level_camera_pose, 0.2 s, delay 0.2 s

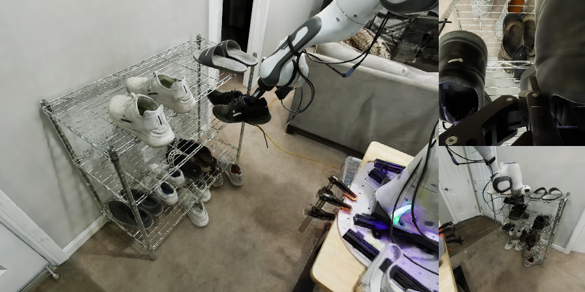R 184 623 941, -31 93 22, -56 1 -83, 10. Camera 661, 3 70 72, 100 -4 0
R546656485469593522444501417010

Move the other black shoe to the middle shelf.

R535670500454583532444501417000
